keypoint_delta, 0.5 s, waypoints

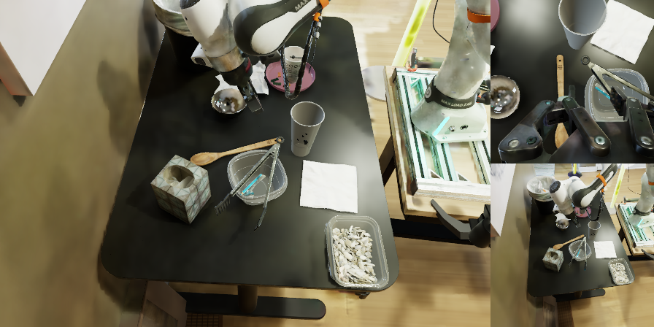R 32 702 700, 38 92 9, 27 -1 -96, 51. Camera 964, 0 81 58, 100 -1 0

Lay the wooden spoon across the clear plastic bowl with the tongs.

R388683518503497503506498513
